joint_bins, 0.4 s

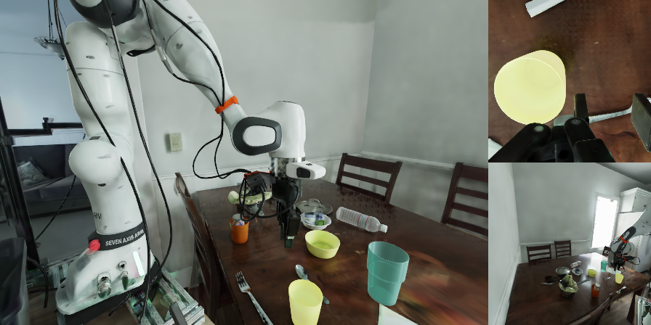R joints -24 1 -25 -146 -9 146 0, 286 -351 175, -9 -7 -99, 65 75 -11, 36. Camera -115 -600 485, 70 69 -21, 70 -72 -3

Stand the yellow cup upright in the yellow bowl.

125 139 129 131 137 136 123 102
